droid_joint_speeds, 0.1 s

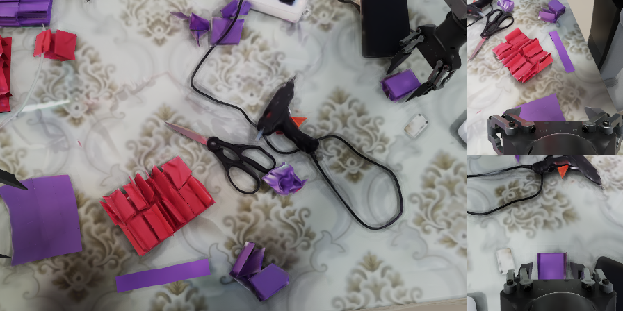R joints 32 49 -103 51 44 32 -67, 522 -325 22, -16 39 -91, 92 38 0, 59. L joints -71 -4 115 -104 -28 -3 75, 315 309 126, -11 -49 -86, -98 22 0, 99. Camera 107 19 925, 33 -4 -94, -11 -99 0

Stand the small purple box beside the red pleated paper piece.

[0.00, 0.00, 0.00, 0.00, 0.00, 0.00, 0.00, 0.65, 0.00, 0.00, 0.00, 0.00, 0.00, 0.00, 0.00, 0.03]
